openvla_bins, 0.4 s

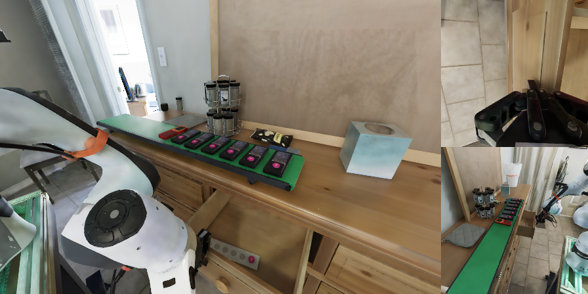R -47 305 458, 23 65 73, 49 -72 49, 0. Camera 335, -4 -88 -47

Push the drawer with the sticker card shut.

148 116 157 154 136 112 0
